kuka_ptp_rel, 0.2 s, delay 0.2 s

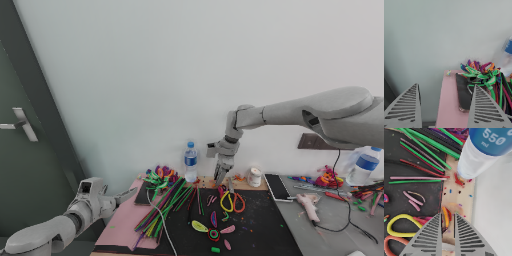R joints 46 -19 -126 -59 47 -21 58, 608 -101 32, 0 17 -99, 100 6 1, 28. L joints 82 11 -22 -145 -16 53 -13, 499 320 96, 88 -8 -47, -9 -100 0, 118. Base. Camera 41 27 615, 89 0 -46, 0 -100 0

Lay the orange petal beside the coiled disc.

R: PTP_REL {A1 -0.48, A2 0.29, A3 0.02, A4 0.52, A5 0.00, A6 0.08, A7 -0.05}
R: GRIP(28.1)
L: GRIP(118.5)
